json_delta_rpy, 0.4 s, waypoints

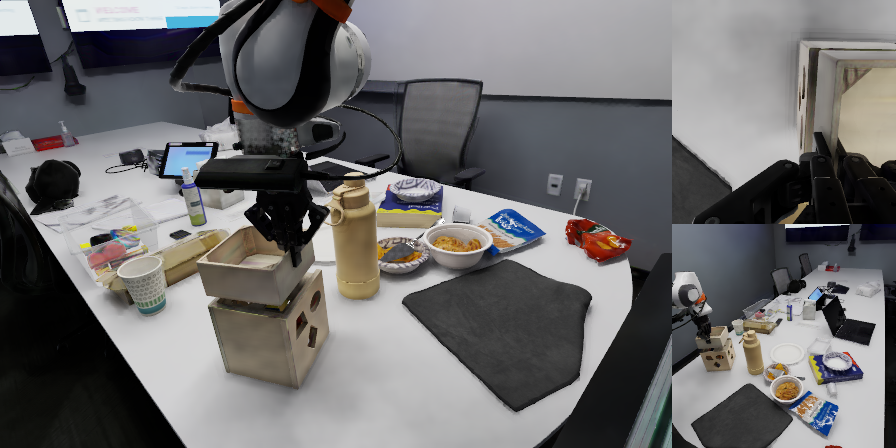R 507 267 206, -1 -1 -100, 89 46 -1, 6. Camera 68 550 495, 69 -59 -42, -68 -73 -9

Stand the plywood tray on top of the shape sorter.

{"arm": {"position": {"x": 0.0, "y": 0.0, "z": -20.0}, "rotation": {"roll": 0.4, "pitch": -0.2, "yaw": -0.5}, "grip": 0.00}}
